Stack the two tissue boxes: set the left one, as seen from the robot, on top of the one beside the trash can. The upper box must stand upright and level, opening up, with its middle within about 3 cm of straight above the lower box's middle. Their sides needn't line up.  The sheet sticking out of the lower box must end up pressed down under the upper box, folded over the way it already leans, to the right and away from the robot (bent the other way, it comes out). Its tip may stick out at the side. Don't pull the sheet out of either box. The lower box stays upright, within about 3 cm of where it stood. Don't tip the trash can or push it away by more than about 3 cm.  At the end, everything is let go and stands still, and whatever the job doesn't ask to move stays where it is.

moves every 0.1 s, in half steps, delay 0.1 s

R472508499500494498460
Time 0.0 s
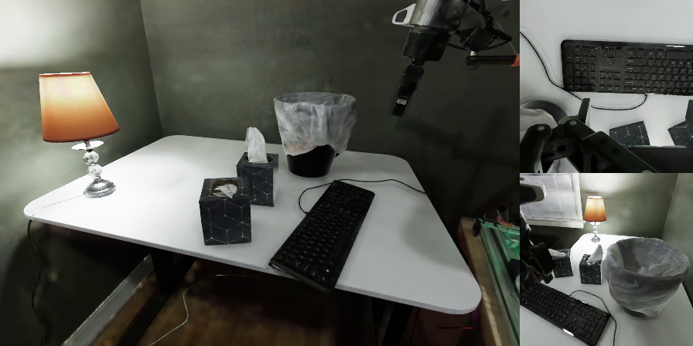C526 R579535403487599508449500414088e661440308

R442516499500490498460
R434516500500488498460
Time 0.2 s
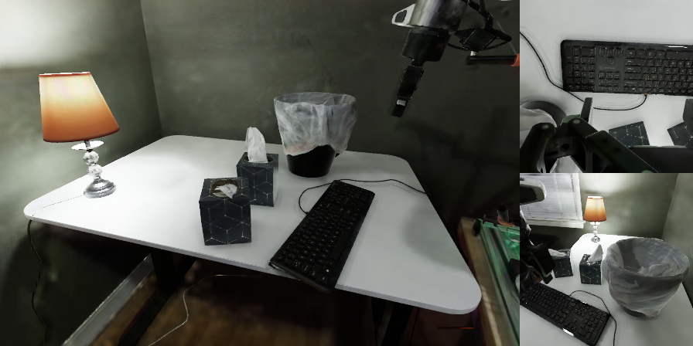C526 R578536402487599508450500413079e661440309

R416520502500488498460
R406522505498488496462
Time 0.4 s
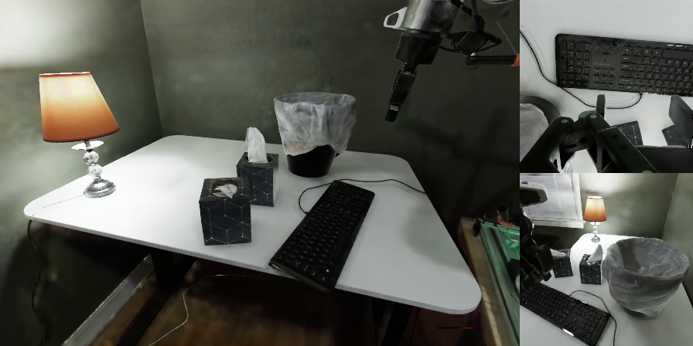C526 R574537402488599507454501411058e659438312

R396522506498486496473
R412518508498488496483
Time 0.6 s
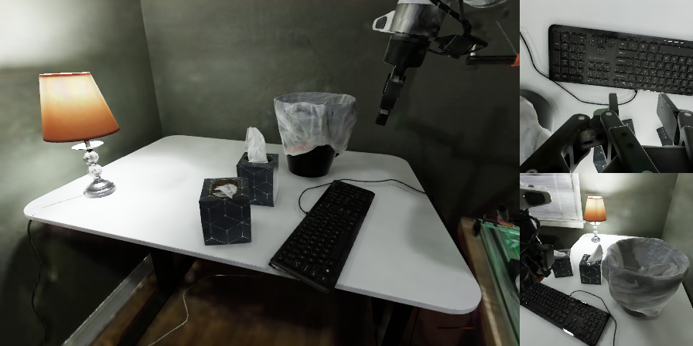C526 R568538401488599507457501410037e656436316

R411520510498488496493
R407522511500488498500
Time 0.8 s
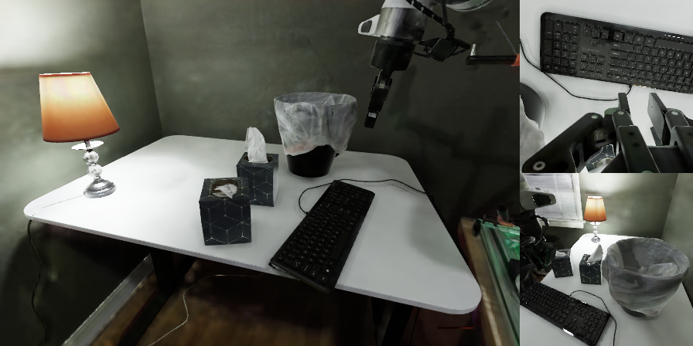C526 R562540401489599506460501408025e651434320

R398524508500486498500
R414520506500488498500
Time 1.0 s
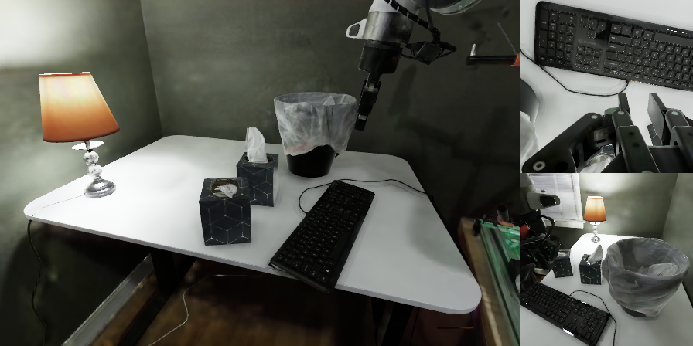C526 R556542401490599505463501407025e646433324

R410522506498486498500
R406522509498486498500
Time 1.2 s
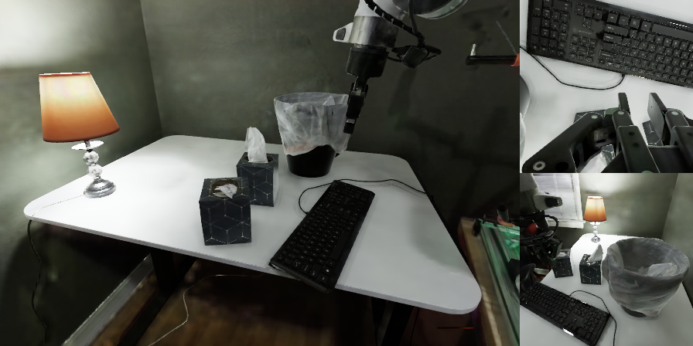C526 R550543401491599505466502406025e641432327

R396522508498484498500
R412518508498486498500
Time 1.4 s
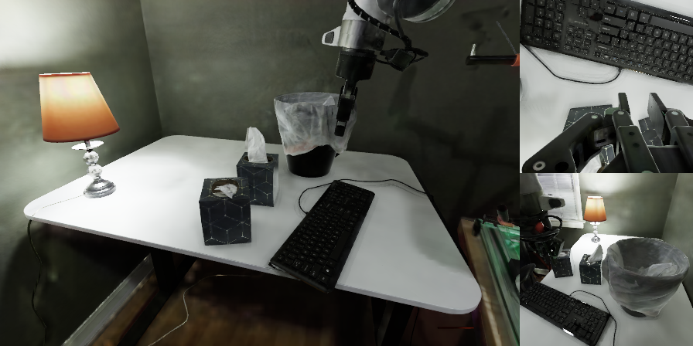C526 R545545401492600504469502405025e636431330

R408522509498484498500
R404524509498482498500
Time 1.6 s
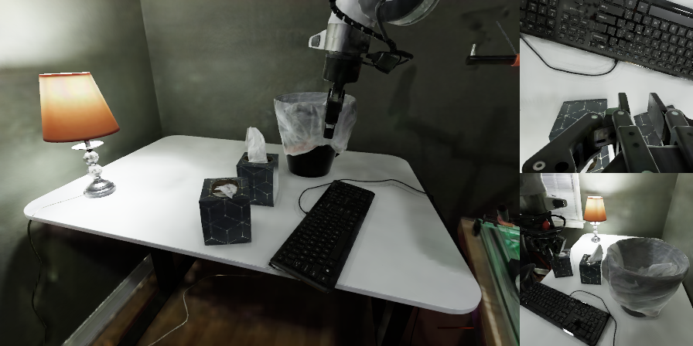C526 R539546401493600504472501404025e630431333

R396524508500482498500
R410520506500484500500
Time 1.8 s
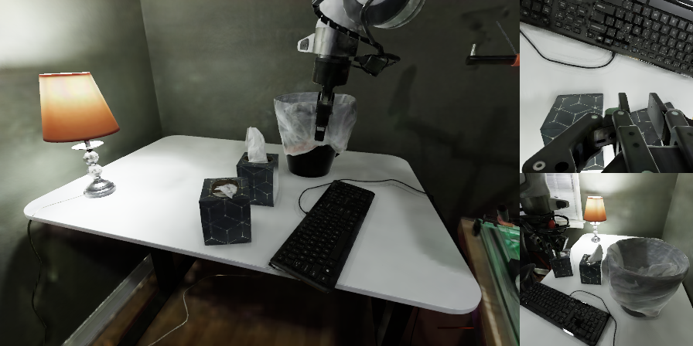C526 R533548401494600503476501403025e625431335

R408522507500484500500
R404524507498484500500
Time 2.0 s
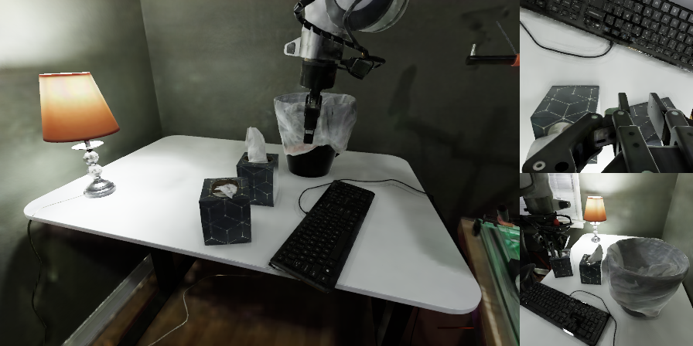C526 R527549401495600503479502402025e619432338

R396524506498482498500
R410520506498484498500
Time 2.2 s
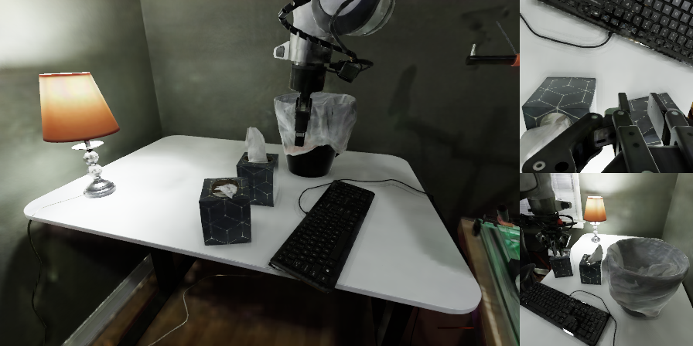C526 R521551401495600503483502402025e614433339

R408522505498484498500
R408524503496484496500
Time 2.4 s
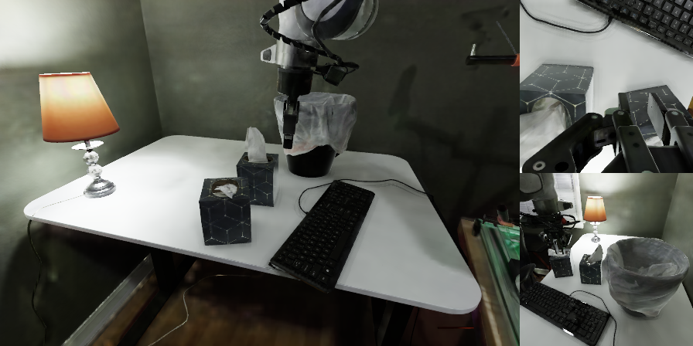C526 R515553401495600503487502401025e608435341

R400524501496482496500
R418518500496484496500
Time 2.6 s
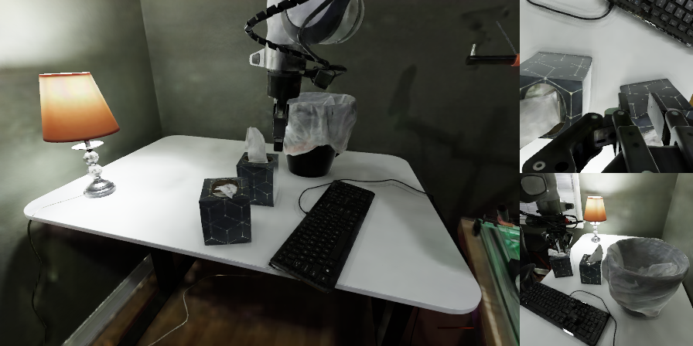C526 R509554401495600503490502401025e603436343

R414520500495484494500
R413520498495484494500
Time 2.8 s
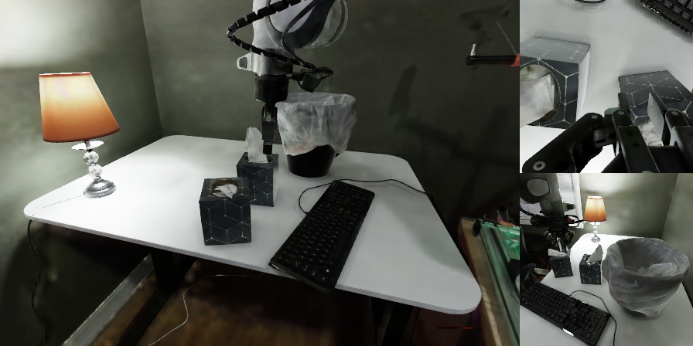C526 R503556401496600503494502400025e598439344

R411518498495484494500
R415518498496484496500
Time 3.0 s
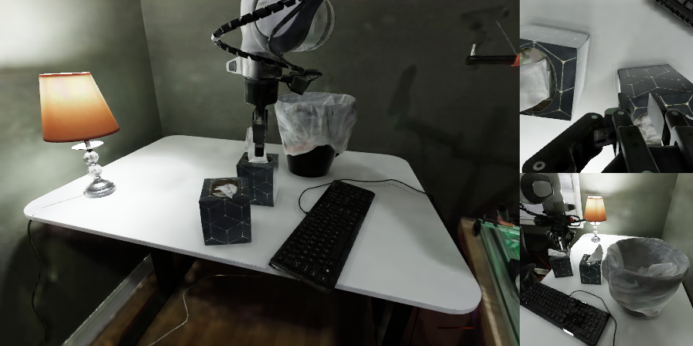C526 R499557401497600503496502400025e595440345

R440512500496488496500
R450510499496490496500
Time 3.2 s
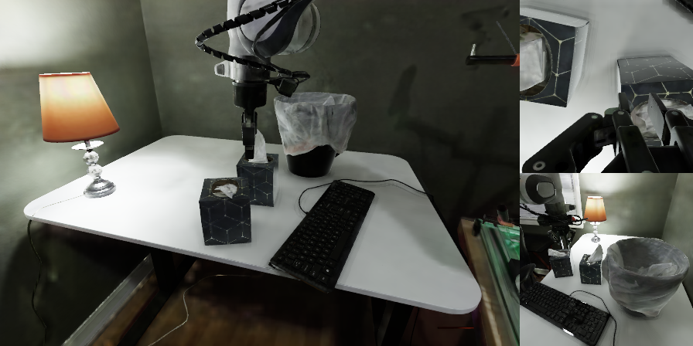C526 R492559401498600502500502400025e589444347

R458506500496492496500
R460504498496492498500
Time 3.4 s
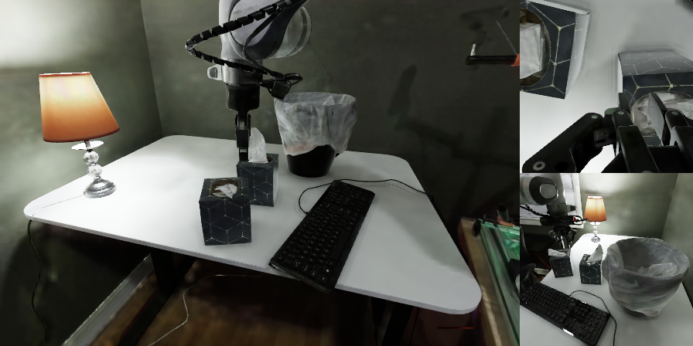C526 R489560401498600502502502400025e586446347

R463504495496492498500
R467504495496492498500
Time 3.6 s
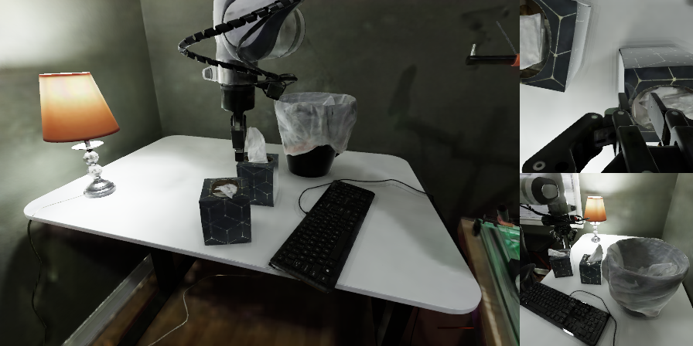C526 R486561401498600502504502400025e584447348

R471502495496492498500
R473502494496494498500
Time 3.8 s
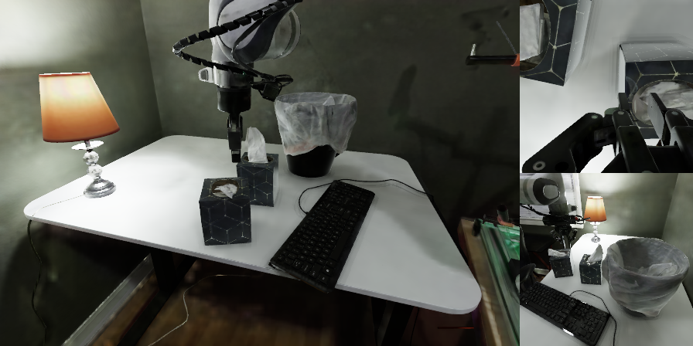C526 R484561401499600502505502400025e583448349

R475502494496494498500
R477502494494494499500
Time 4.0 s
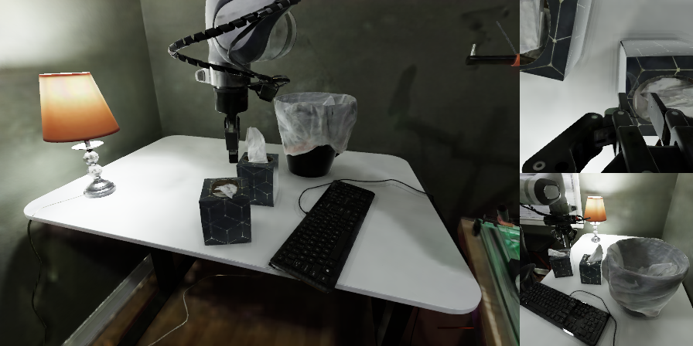C526 R483562401499600502506502400025e582449349

R481500494494494499500
R487498495496496498500
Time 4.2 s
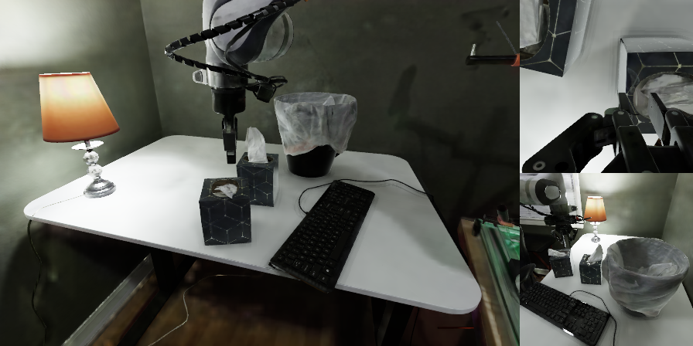C526 R482562401499600502507502400025e581450349

R491496495
R495496494
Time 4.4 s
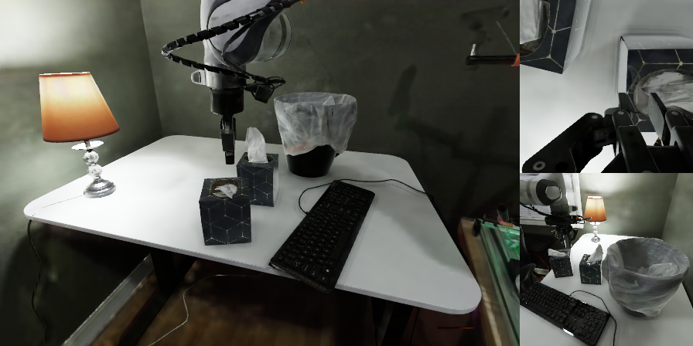C526 R481562401499600502507502400025e580451349

R495496492
R497496492
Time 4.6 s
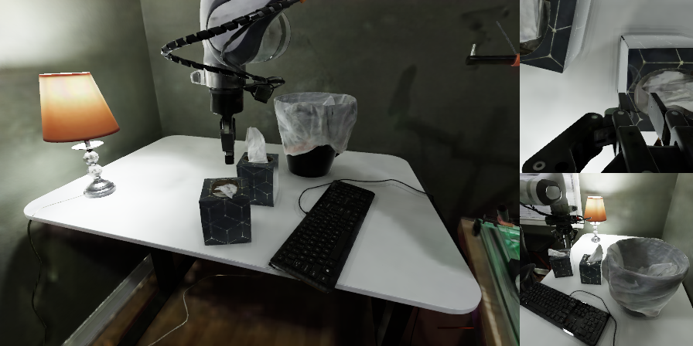C526 R481562401499600502507502400025e580451349

R497496494
R498498496
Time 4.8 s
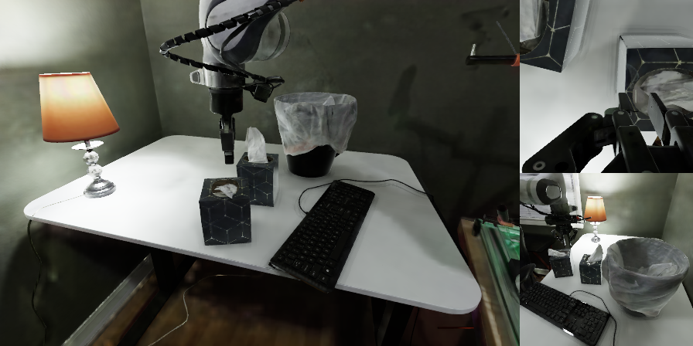C526 R481562401499600501508501400025e580451349

hold
hold
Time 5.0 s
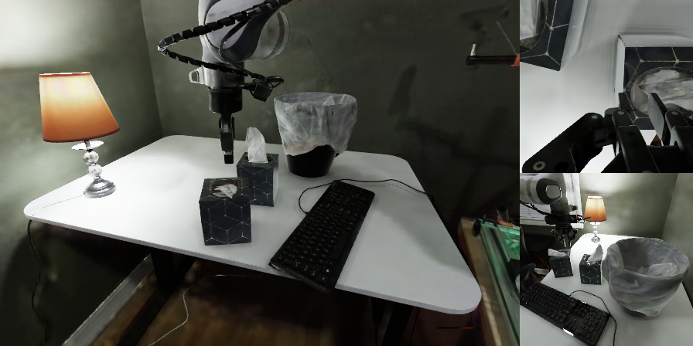C526 R480562400499600500508500400025e580451349

hold
hold
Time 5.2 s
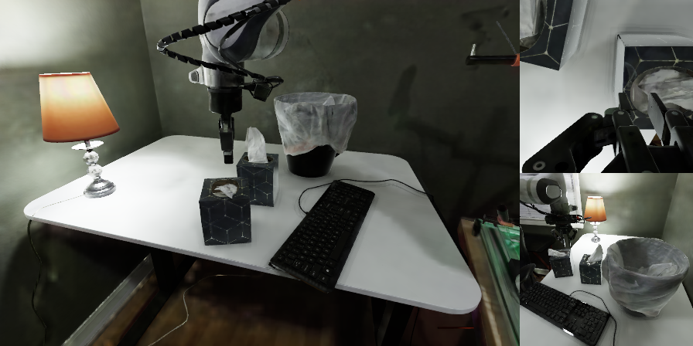C526 R480562400500600500508500400025e579451349

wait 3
R494520505
R489544509
R487562511
R485572513500502502500
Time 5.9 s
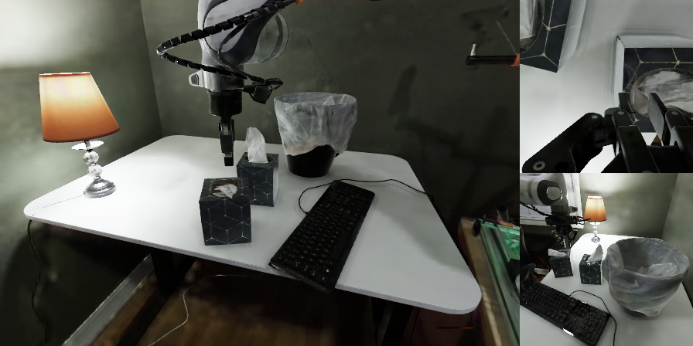C526 R480564400501600500508499400025e578452350

R483556514
R485550513
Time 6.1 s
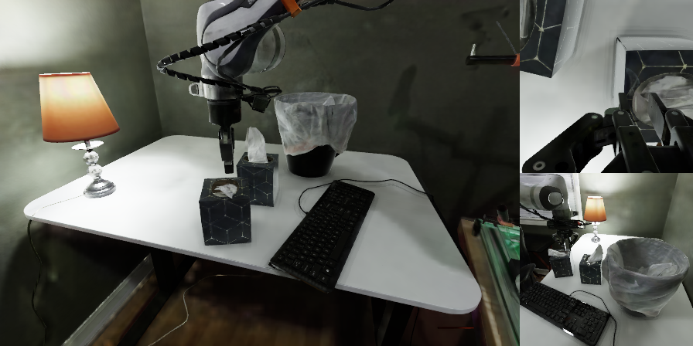C526 R480569400502600499508499400025e576455351

R487540513
R489528513
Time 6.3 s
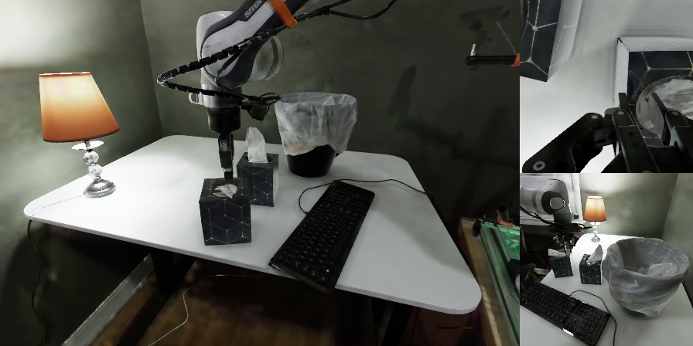C526 R480573400502600499508499400025e575456351

R491528513
R491526511
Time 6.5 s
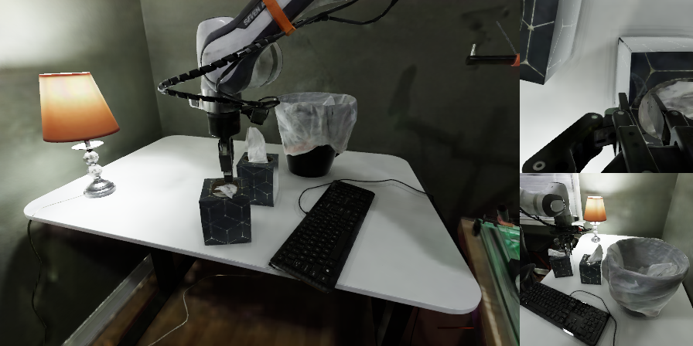C526 R479575400502600499508499400025e574457352

R491524511
R493520511
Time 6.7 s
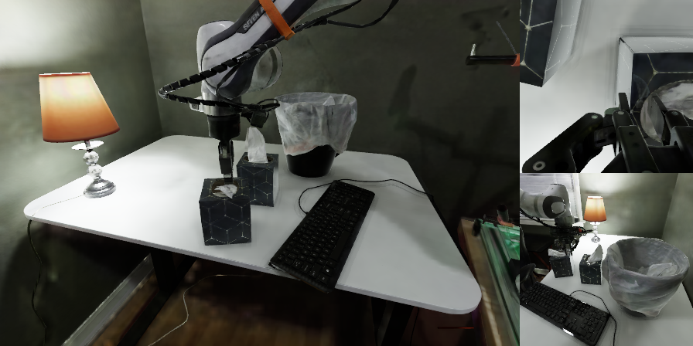C526 R479577401502600499508499400025e573458352

R493520511
R493520511
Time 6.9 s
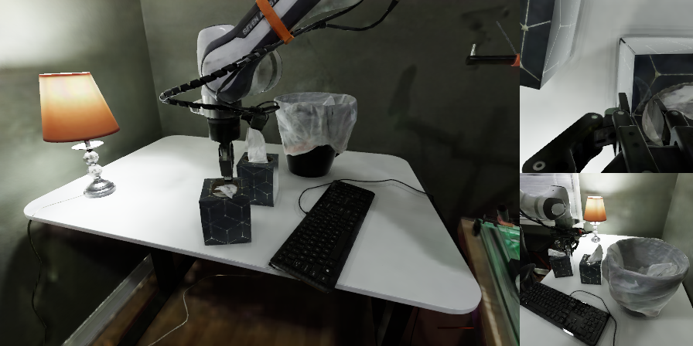C526 R479579401502600499508499400025e573459352

R493520509
R493518509
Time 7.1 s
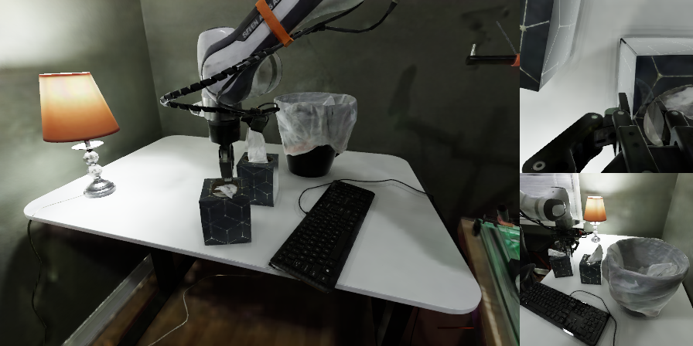C526 R479580401502600499508499400025e572459352

R493514509
R493510509
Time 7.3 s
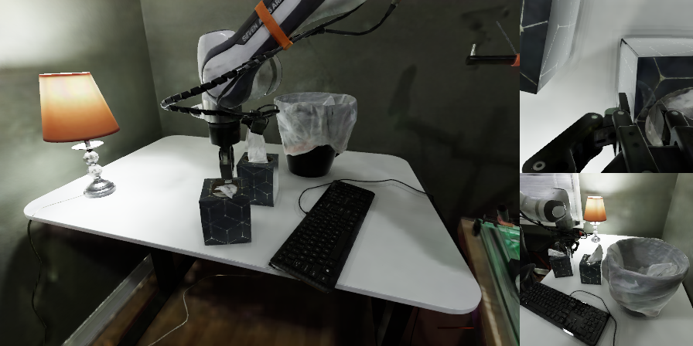C526 R479581401502600499508499400025e572460352

R493506509503500506475
R493504509503500506475
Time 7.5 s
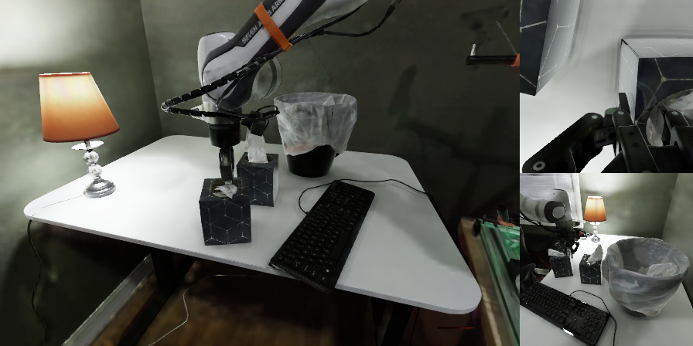C526 R479581401502600499508499400023e572460352

R495502507500500504479
R498502502500500502489
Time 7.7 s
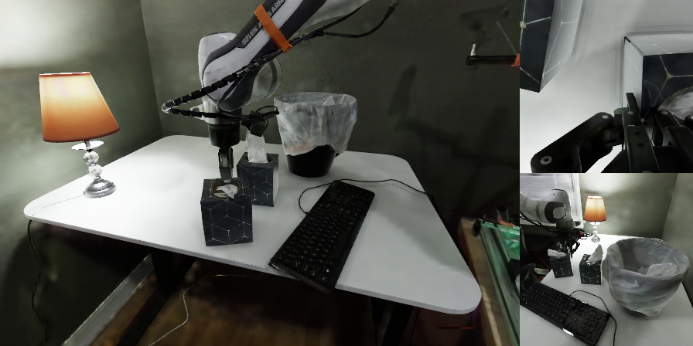C526 R478582402500600500507500400011e571460353

R500502500500500502491
R500502500500500500492
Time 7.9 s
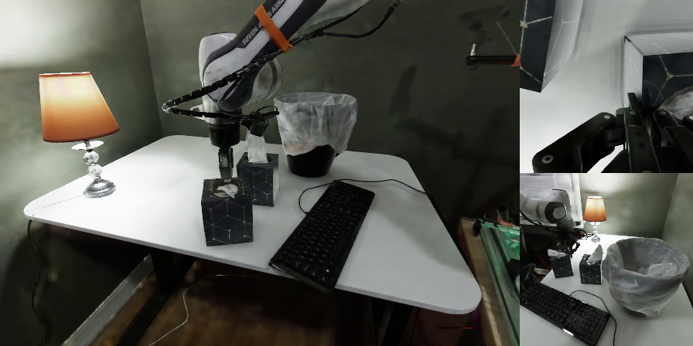C526 R478582402500600500507500400008e572460353

R500502500500500500492
hold
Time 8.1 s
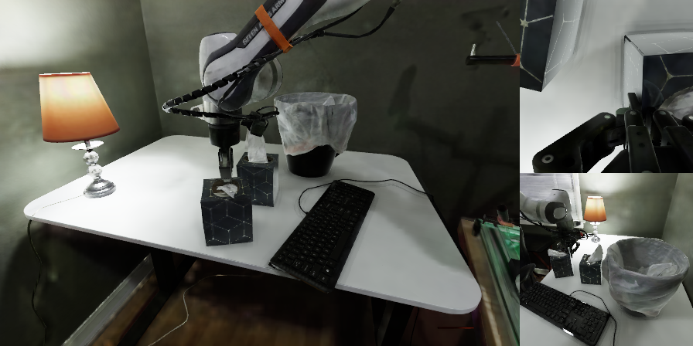C526 R478582402500600500507500400008e572460353

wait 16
R502468498
R502436498
R508390503
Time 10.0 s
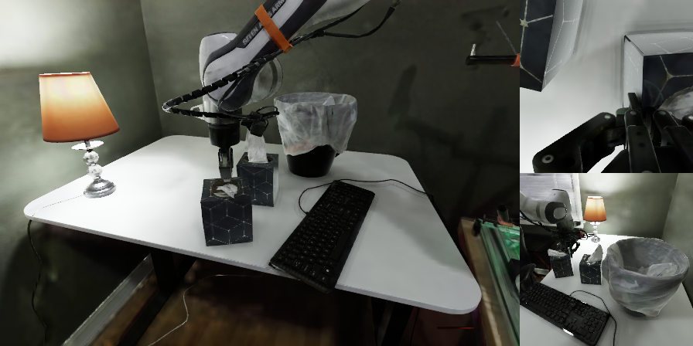C526 R478581402499600500507500400007e572460353

R515346509
R517362508
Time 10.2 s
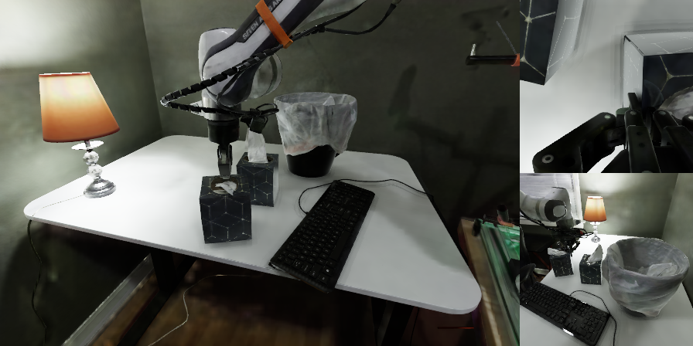C526 R477577402499600500508500400007e573459353

R536352519
R551354527
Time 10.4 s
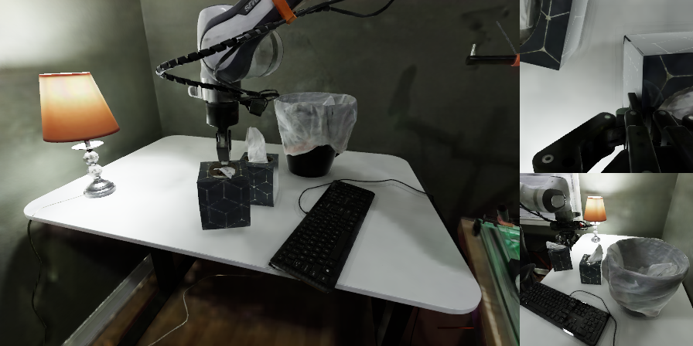C526 R477568403498600499507499400007e576455352

R570354544
R585350554
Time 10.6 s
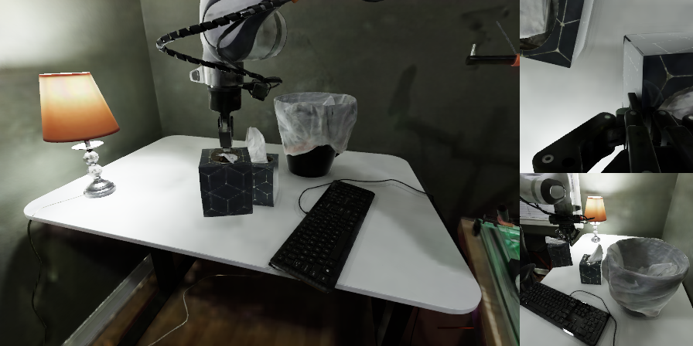C526 R480560405498600499507499400007e580452351

R572384541
R574398539
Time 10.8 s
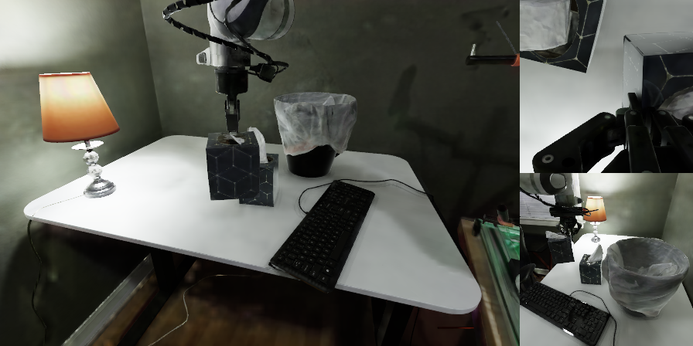C526 R484551409498600499507499400007e584449351

R573412533
R560436522
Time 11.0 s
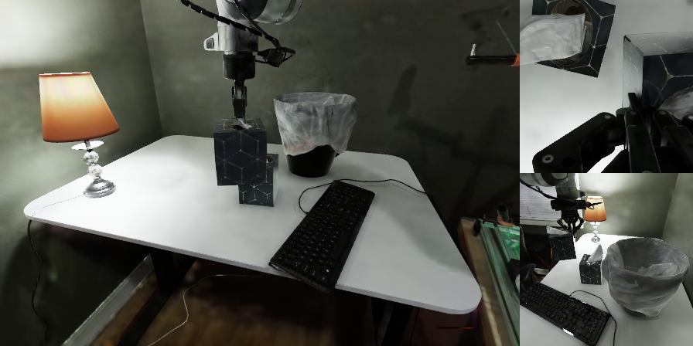C526 R488544413498600499507500400007e587446351

R547452512
R532466499
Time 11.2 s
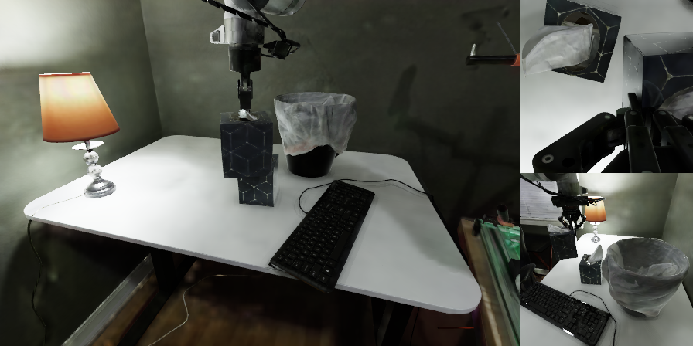C526 R490542415498600499507500400007e589445351

R526474494
R521474492
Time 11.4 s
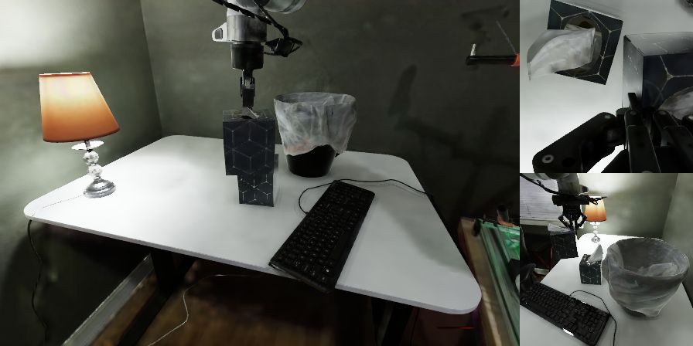C526 R492541416498600499507499400007e590445351

R522474494
R518474494
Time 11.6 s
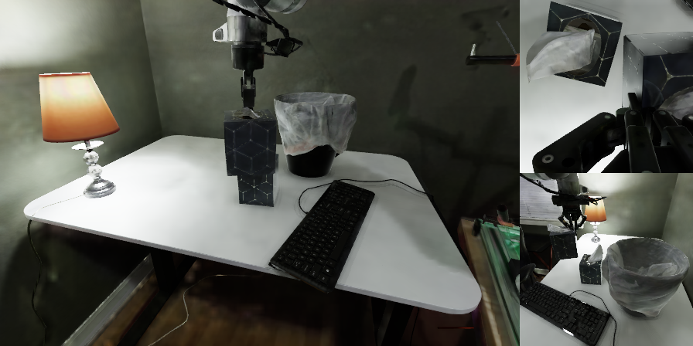C526 R493540415499600499507499400007e590445351

R514478495
R508488497
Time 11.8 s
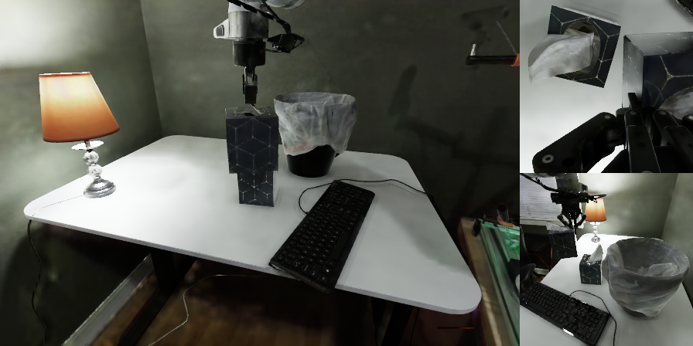C526 R494538415500600499507499400007e591444350

R504498498
R500504500
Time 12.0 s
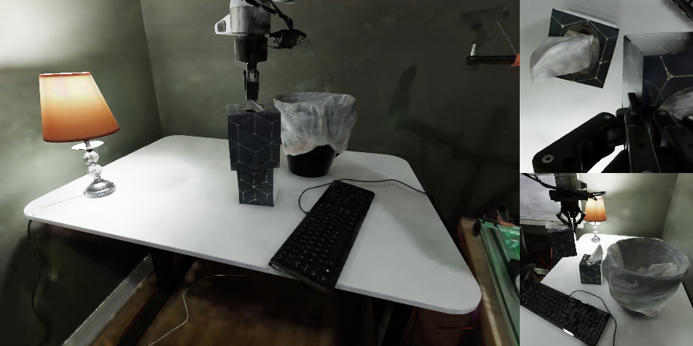C526 R495537415500600500507500400007e592443350

R498508502
R496506502
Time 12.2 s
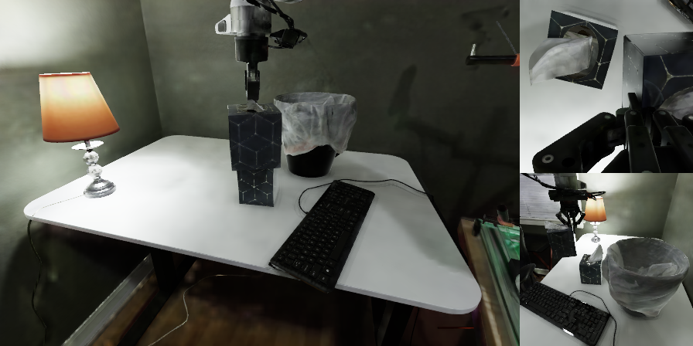C526 R495537414500600499508499400007e592443349

R494504505
R492502505
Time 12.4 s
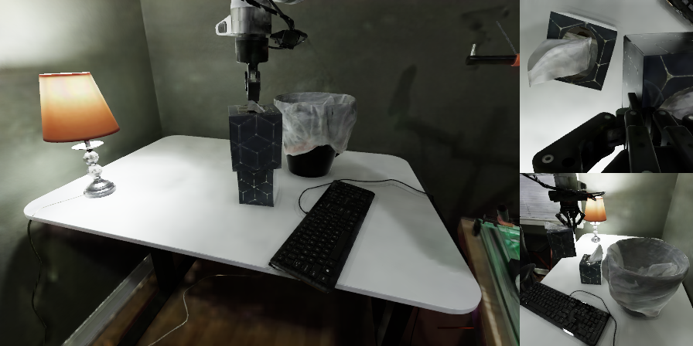C526 R495537414500600499507499400007e592443349

R492502505
R492502505
R492502505
R492502505
R495508533
R498514562
R500520588
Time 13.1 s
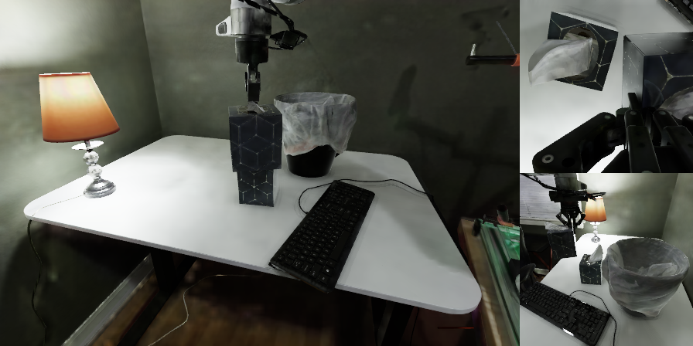C526 R495538415500600500508500400007e592443350

R502526602
R498522583
